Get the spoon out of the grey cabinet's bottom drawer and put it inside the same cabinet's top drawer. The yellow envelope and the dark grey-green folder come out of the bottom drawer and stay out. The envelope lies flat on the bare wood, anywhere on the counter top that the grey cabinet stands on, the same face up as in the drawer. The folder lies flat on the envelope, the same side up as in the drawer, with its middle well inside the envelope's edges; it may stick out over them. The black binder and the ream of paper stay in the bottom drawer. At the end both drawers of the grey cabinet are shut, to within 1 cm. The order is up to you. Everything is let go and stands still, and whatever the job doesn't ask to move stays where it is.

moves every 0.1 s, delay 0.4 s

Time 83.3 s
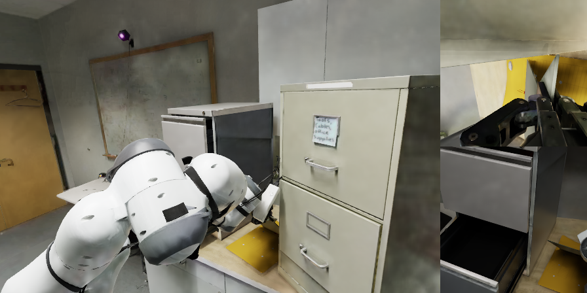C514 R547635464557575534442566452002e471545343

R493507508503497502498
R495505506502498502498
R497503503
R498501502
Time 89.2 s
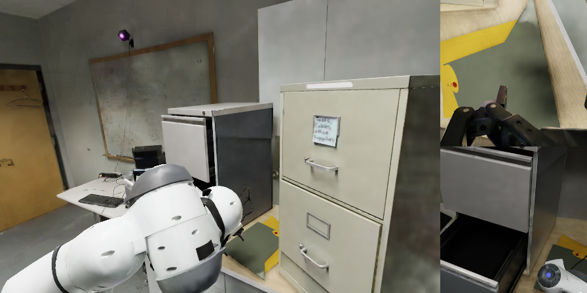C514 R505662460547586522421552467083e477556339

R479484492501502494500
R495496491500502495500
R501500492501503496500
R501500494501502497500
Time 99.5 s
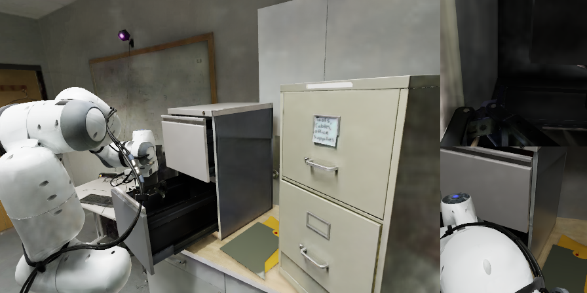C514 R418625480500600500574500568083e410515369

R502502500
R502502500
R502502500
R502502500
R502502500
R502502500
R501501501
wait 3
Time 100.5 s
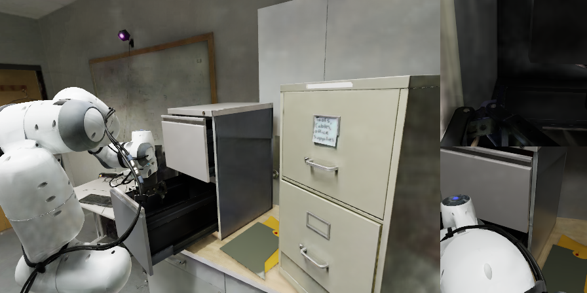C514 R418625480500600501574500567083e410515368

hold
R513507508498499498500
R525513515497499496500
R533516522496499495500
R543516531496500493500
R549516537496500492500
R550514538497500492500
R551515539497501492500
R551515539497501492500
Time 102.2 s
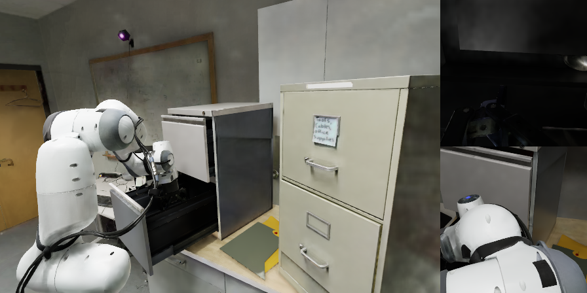C514 R442642492512598487573500569083e417522395

R525528526503500497500
R522520523504499497500
R520519522504499497500
R518517520504500497500
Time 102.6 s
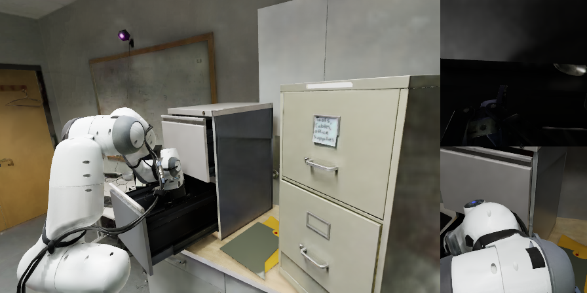C514 R448653496514598484573501568083e419527405

R516516519505500497500
R516511518505500497500
R513505520505500497500
R511501521504501497500
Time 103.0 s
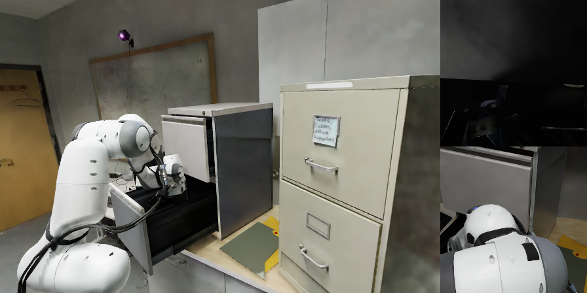C514 R450660498514598483573501568083e421531410

R511498522504501497500
R508497523504501497500
R506497522504501497500
R506498520504501497500
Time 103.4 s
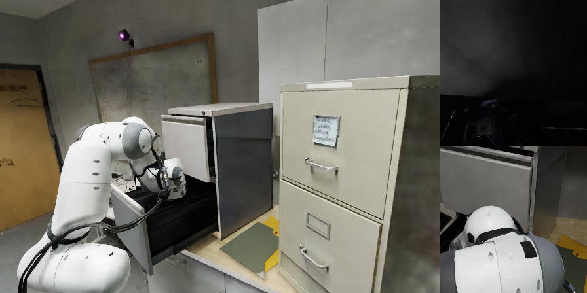C514 R450665499514598483573501569083e421533413

R506498521504501497500
R505497522503501497500
R505497522503501497500
R505497521504501498500
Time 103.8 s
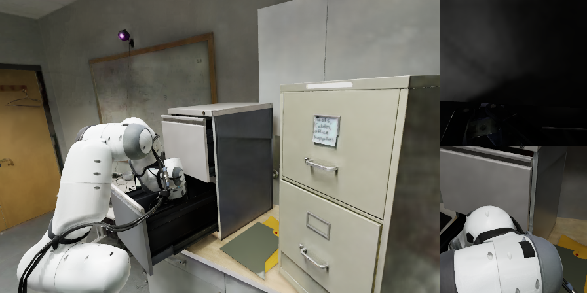C514 R449665501515598484573500569083e421533413

R505498520504501498500
R506498519504501498500
R506498519504501498500
R506498519504501498500
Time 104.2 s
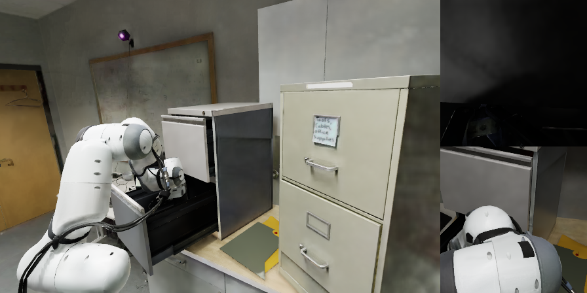C514 R449664501515598484573500569083e421534414

R505499517503501498500
R504501513503501499500
R503502508
R503502504
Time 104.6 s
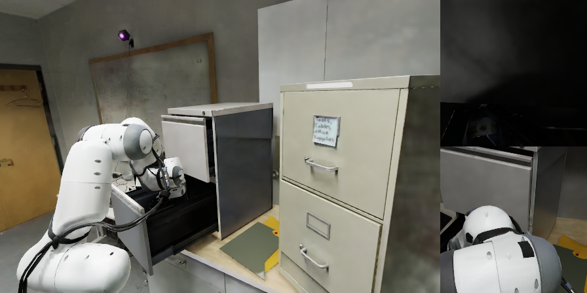C514 R449664502515598485572500569083e421534414

R502502502
hold
hold
hold
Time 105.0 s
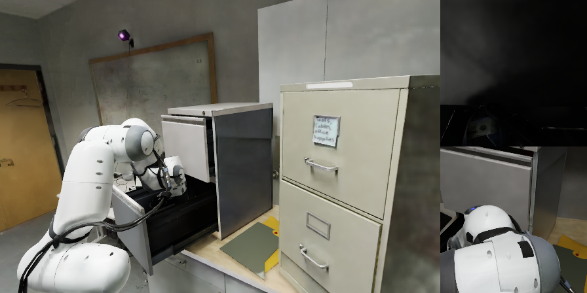C514 R450664506516598486573497568083e421535415

R506502498498501497500
R513503496497501495500
R521505495495502493500
R527507492493502492500
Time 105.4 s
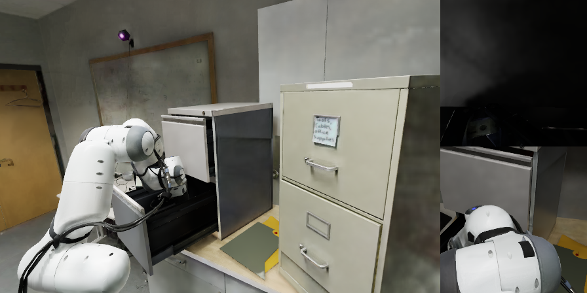C514 R451664506516598487573497568083e422535416

R529515487491502492500
R528521484491502493500
R520516486492501495500
R515511487493501496500
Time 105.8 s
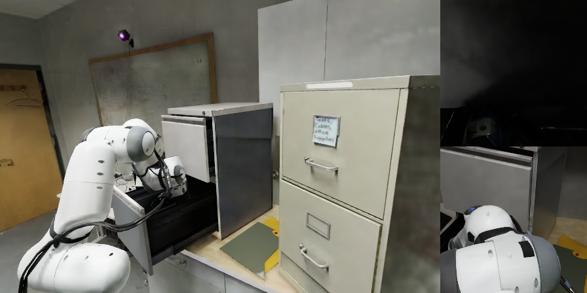C514 R453664507520597487574494567083e422536416

R512506489495500496500
R510503489495500497500
R509502489496500497500
R509501490496500498500
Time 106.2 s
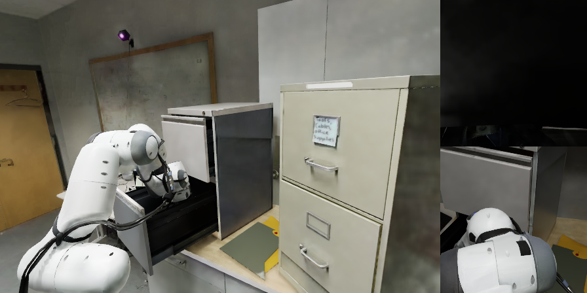C514 R459670506524595483575493566083e423540420

R508501490497500498500
R508500491497499498500
R507502491497499498500
R506505490497499498500
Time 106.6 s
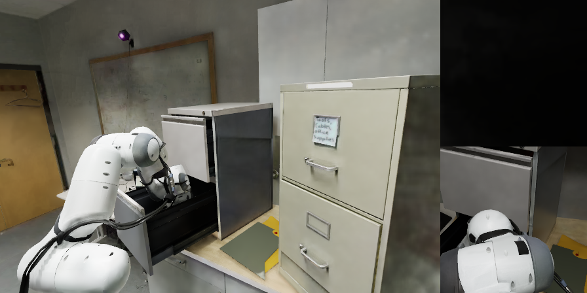C514 R460674504526595480575494566083e423542422

R506505490497500499500
R505504490497500499500
R505504490497500499500
R505504490497500499500
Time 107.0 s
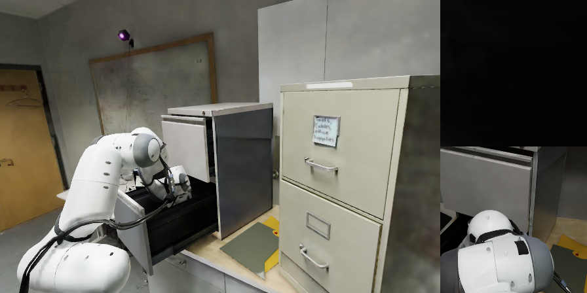C514 R461675504526594480575493566083e423543423

R505504490497500499500
R504504490497500499500
R503504491
R501503492
R499503493
R498500495
R499494498
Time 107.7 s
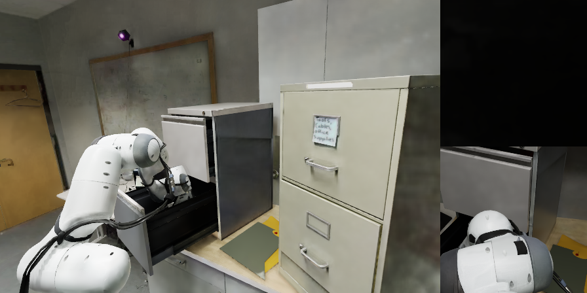C514 R463675504527594479575493566083e423543423

R499494497
R499494497
R499494497
R499494497
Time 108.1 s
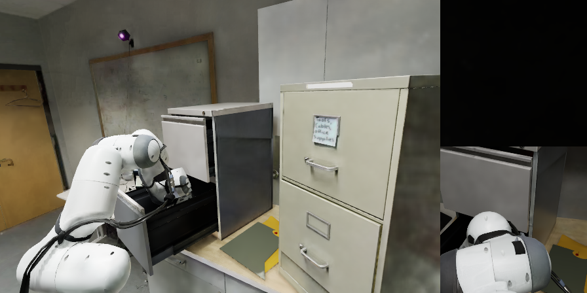C514 R463677503528593478575494566083e423544424

R499494497
R499495498
R499495498
R499497499
R499499499
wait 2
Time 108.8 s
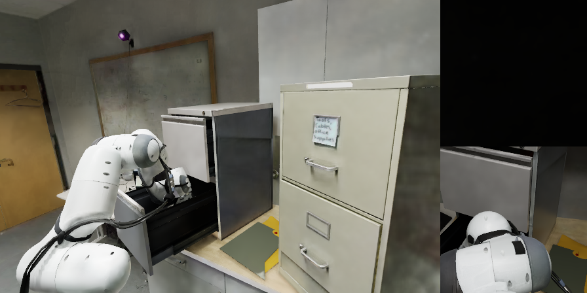C514 R463677502528593477575494566083e423544424

hold
R500501501500500500487
R500501501500500500487
R500501501500500500460
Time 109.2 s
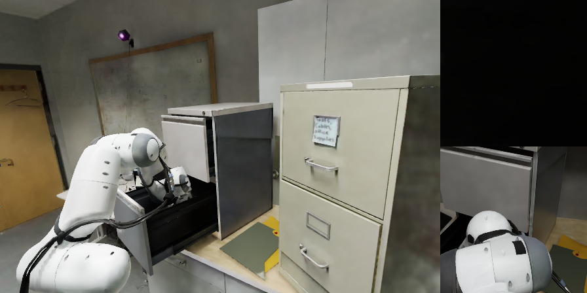C514 R463676502528593477574494566083e423543423

R500501501500500500460
R500501501500500500460
R500501501500500500460
R500501501500500500460
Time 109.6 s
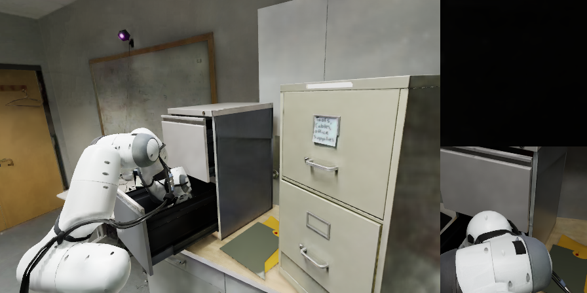C514 R463676502527594477575494566070e423543423

R500501501500500500460
R500501501
R500501501
R500501501
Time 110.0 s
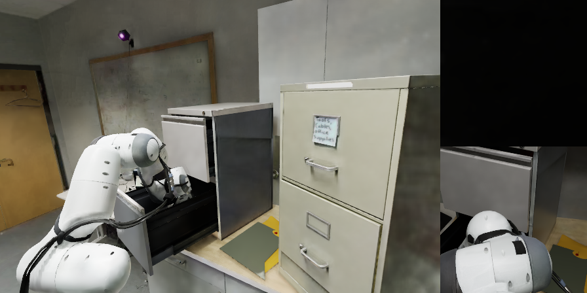C514 R463676502527594477575494566059e422543423

R500501501
R500498502
R499495503
R498488502
R498480502
R497469501
R496460501
R494450500
R493444499
R489438500
R485434501
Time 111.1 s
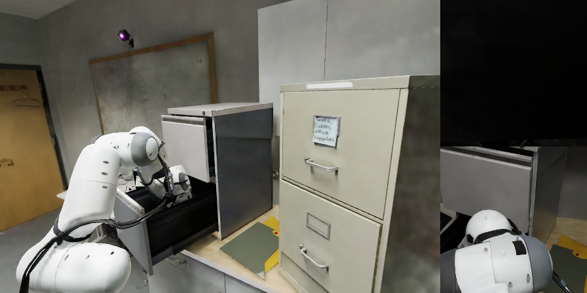C514 R462672502527593477574495567059e422541421

R477450510500500499490
R470468520499500498490
R469485525
R470497529498501498490
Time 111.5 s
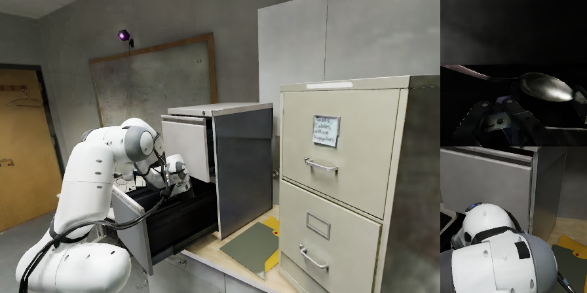C514 R461657502528593477574494567060e420536416

R476503530498502497490
R481505530498503497490
R486508527499503497490
R490510524499504498490
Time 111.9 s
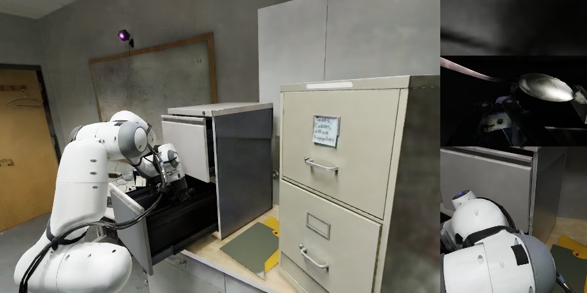C514 R452646506528593477573495568060e417533413

R493510520500504498490
R495509518500504498490
R497506514500503498490
R498506512500503499490
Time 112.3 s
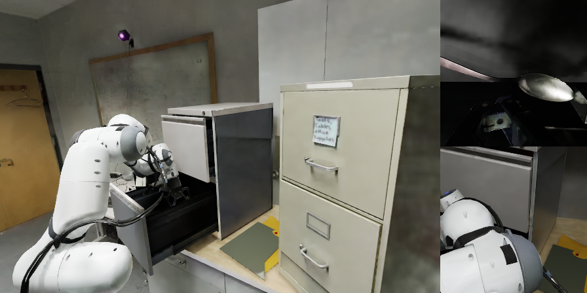C514 R444647512530592475572495569060e414537418

R498506510501503499490
R499507510501503499490
R498508510501503499490
R499508510501503499490
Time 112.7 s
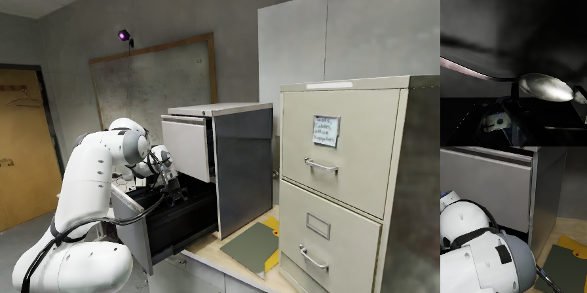C514 R443650514531592475572495569060e414540421

R499506509501503499490
R500504508501503499490
R500502508502503499490
R501501508502503499490
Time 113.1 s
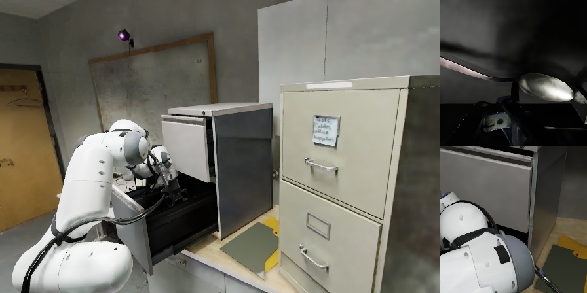C514 R442651515531592474572495569060e414541423

R501500507502503499490
R501501506
R501501504
R502501502
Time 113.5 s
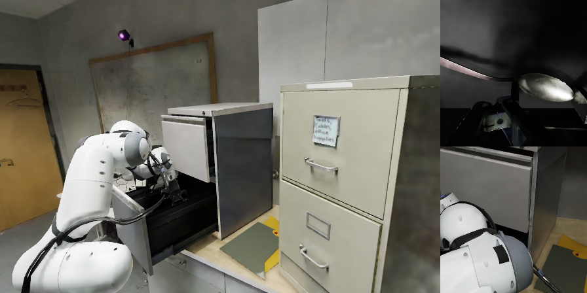C514 R441653516531592474573495569059e413542424

R502501501
R502500500
R502499499
R501498499
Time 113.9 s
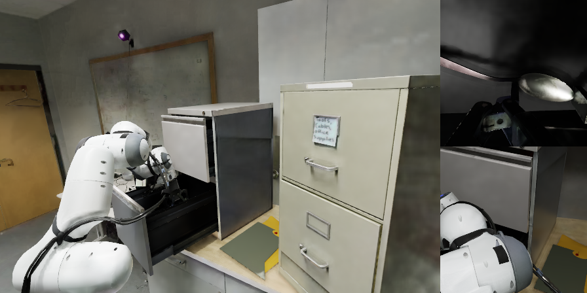C514 R441653517530592475574494567059e414543424

R501498499
hold
R501499499
R501499499
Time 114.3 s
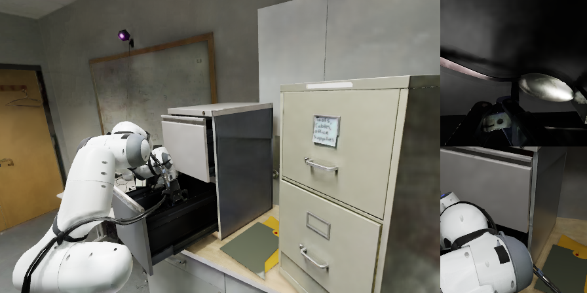C514 R441653518530592475574494566059e414544425

hold
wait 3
R500499499500500500524
R500499499500500500524
R500499499500500500524
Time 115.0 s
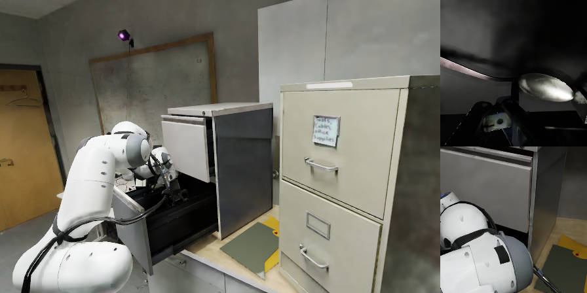C514 R442653518531592475574494567059e414544425

R500499499500500500517
R500499499500500500508
hold
hold
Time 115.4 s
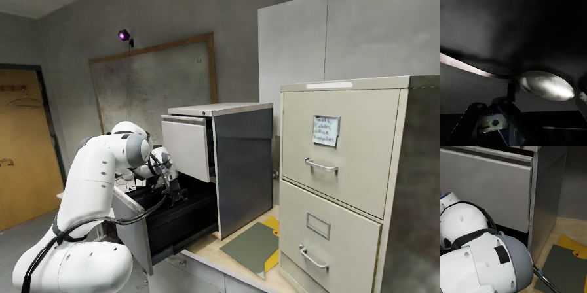C514 R442653518531592474574494567071e414543425

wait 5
R497488502500499500500
R494476504499498501500
R491476503499491503500
R489480503498483506500
R489489500498478508500
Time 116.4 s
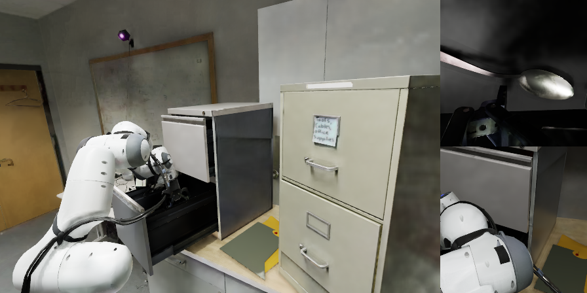C514 R442652518531592474574494567083e414543424

R489496496497475509500
R490500494497474509500
R491501494498473510500
R491501494499473510500
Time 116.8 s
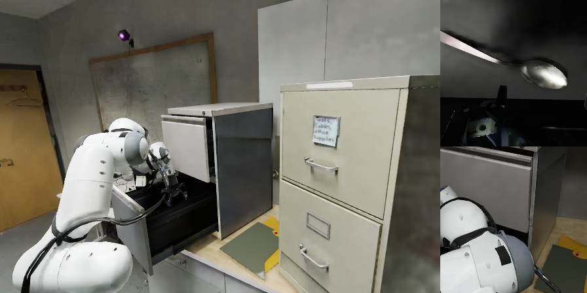C514 R439646519530592476568496573083e414541422

R491500494499473511500
R490500494499473511500
R489500494499473511500
R488500495500473511500
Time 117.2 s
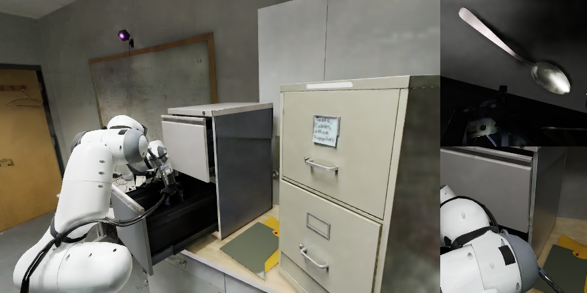C514 R436644518528594479548505587083e414538420

R487501494500473512500
R486501494499474512500
R486500494499474513500
R486500495499475513500
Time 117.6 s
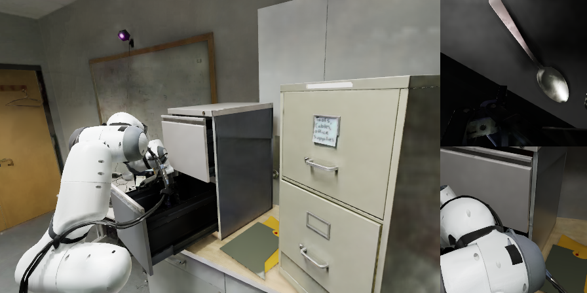C514 R434643517525595484523511597083e416535416

R487500495499476512500
R489501496500481510500
R489501496500482510500
R488501496500481511500
